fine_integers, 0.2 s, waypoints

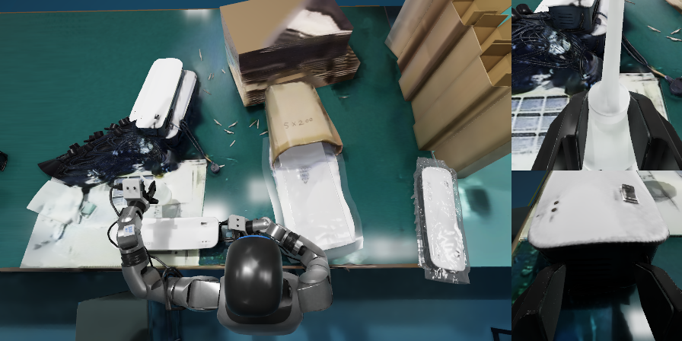R 202 132 53, -5 93 -35, 100 3 -6, 49. L 333 361 207, 90 -1 -44, -1 -100 1, 26. Camera 7 -2 1007, 42 1 -91, -1 -100 -1
20187,13239,5293,-14663,-14435,-9483,4927,33281,36100,20735,26560,-22,16472,2624

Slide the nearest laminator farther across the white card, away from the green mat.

19983,15317,6462,-14460,-14196,-9416,4947,33286,36113,20761,26567,-29,16484,0
